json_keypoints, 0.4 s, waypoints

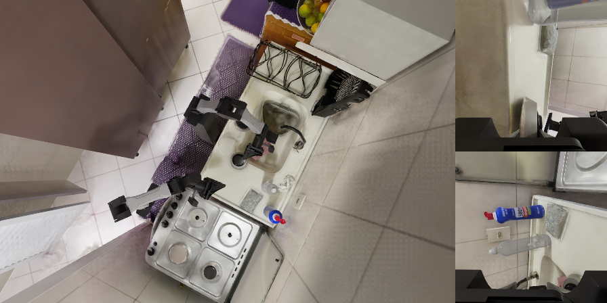R 340 -17 273, 91 8 -41, -41 -4 -91, 46. L 380 174 113, 10 -92 -37, 4 -37 93, 27. Camera 345 42 1466, -5 9 -99, 89 46 0
{"right": {"points": [230.9, -27.5, 322.6, 353.4, -16.1, 303.4, 326.2, -18.8, 242.9]}, "left": {"points": [368.1, 284.7, 157.2, 380.9, 165.2, 134.7, 379.2, 182.2, 91.3]}}

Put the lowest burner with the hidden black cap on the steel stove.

{"right": {"points": [230.9, -27.4, 322.7, 353.9, -16.0, 304.5, 325.6, -18.9, 241.7]}, "left": {"points": [369.9, 287.0, 170.0, 383.6, 167.2, 152.9, 382.6, 179.9, 113.3]}}
